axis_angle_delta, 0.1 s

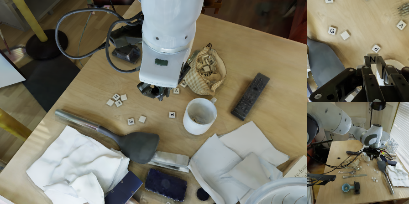R 692 23 138, -1 -1 -100, -55 83 0, 17. Camera 961 -1 596, -47 0 -88, 0 100 0

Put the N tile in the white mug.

position: 1.7 3.7 0.9; rotation: 0.13 -0.08 -0.99 4.6; gripper: 0.0
